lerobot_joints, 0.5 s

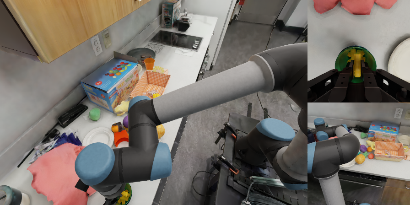R joints -150 -65 88 -113 -90 25, 492 434 104, 0 0 -100, 8 -100 0, 12. Camera 342 486 685, 26 -62 -74, -92 -39 0
{"j1.pos": -150.3, "j2.pos": -64.5, "j3.pos": 87.7, "j4.pos": -113.0, "j5.pos": -90.1, "j6.pos": 25.2, "grip.pos": 14}

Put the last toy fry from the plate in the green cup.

{"j1.pos": -150.2, "j2.pos": -64.5, "j3.pos": 88.0, "j4.pos": -113.4, "j5.pos": -90.1, "j6.pos": 25.4, "grip.pos": 32}
